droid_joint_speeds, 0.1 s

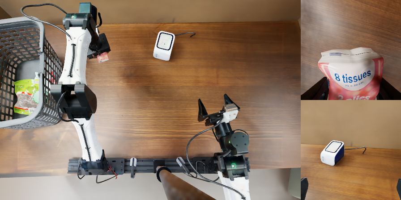R joints 5 2 1 -1 -6 1, 244 -212 192, 98 18 -4, 18 -98 -3, 104. L joints -1 131 132 -82 0 -21, 477 249 165, 18 0 -98, 33 -94 6, 51. Camera 26 33 893, 30 0 -95, -1 -100 0

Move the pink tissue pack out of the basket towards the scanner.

[0.00, 0.00, 0.00, 0.00, 0.00, 0.00, 0.00, -0.11, 0.22, -0.13, 0.17, 0.01, 0.06, 0.55]
